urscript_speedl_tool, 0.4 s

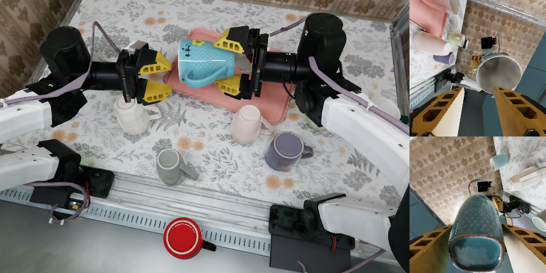R 27 424 349, -98 8 17, 2 94 -34, 71. L -78 456 336, 100 5 0, 5 -95 30, 46. Camera 701, 0 91 41, 100 0 0

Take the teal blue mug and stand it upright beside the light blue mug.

speedl(in_tool([-0.001, 0.000, 0.001, 0.01, -0.01, -0.01]), a=5) # right
rq_move(172) # right
speedl(in_tool([-0.001, 0.003, 0.001, 0.00, -0.01, 0.00]), a=5) # left
rq_move(127) # left
